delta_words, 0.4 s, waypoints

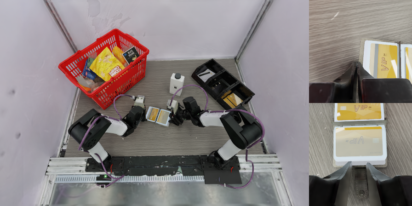R 68 930 429, -76 59 27, 35 2 94, 28. L -92 933 479, 26 50 82, 96 -15 -22, 0. Camera 952, -3 86 50, 100 3 0

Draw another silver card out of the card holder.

R left 10 up 7 away 7 tipaway 2 tipleft 1 close 1
